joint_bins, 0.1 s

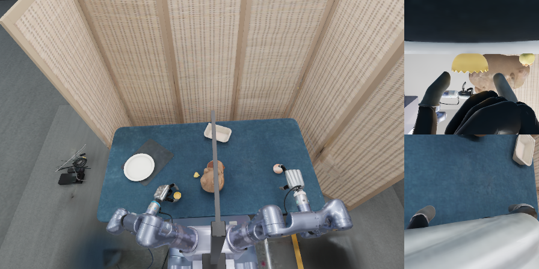R joints 3 -63 1 -96 -90 90 -11, 305 -394 237, 42 49 -77, 89 -5 46, 102, tips -9 66 143, -14 158 146, -23 84 86, -35 87 69, -52 89 61. L joints -20 -99 8 -63 84 73 -16, 298 200 36, 1 -96 -28, 100 1 1, 57, tips 30 91 124, 48 138 139, 41 86 80, 48 89 59, 62 90 47. Camera -195 16 1427, 56 1 -83, -2 -100 -3

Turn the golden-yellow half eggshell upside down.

128 128 128 128 128 128 128 255 128 128 128 128 128 128 128 128 128 128 128 128 128 128 128 128 125 128 133 128 128 126 164 128 128 128 128 128 128 128 128 128 128 128 128 128 128 128
